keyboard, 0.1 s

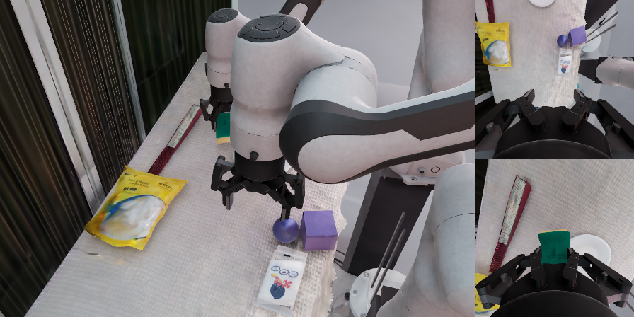R -36 802 922, 0 100 0, 99 0 13, 51. L 29 574 444, -2 100 -2, 97 1 -26, 85. Camera 883, 0 71 70, 100 0 0

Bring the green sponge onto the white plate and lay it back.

R> a6 f5 w2 x40
